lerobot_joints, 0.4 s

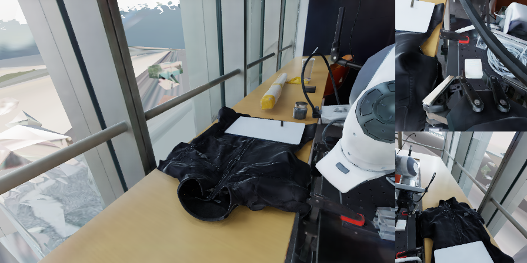R joints 30 11 3 -155 -45 126 -23, 264 36 73, -7 -72 -69, -99 -4 14, 42. Camera 347 563 407, 55 -72 -44, -82 -56 -10
{"j1.pos": 29.7, "j2.pos": 11.1, "j3.pos": 3.1, "j4.pos": -155.5, "j5.pos": -44.6, "j6.pos": 125.6, "j7.pos": -23.0, "grip.pos": 48}

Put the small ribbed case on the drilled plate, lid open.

{"j1.pos": 29.4, "j2.pos": 16.2, "j3.pos": 3.1, "j4.pos": -152.7, "j5.pos": -42.8, "j6.pos": 127.8, "j7.pos": -22.3, "grip.pos": 2}
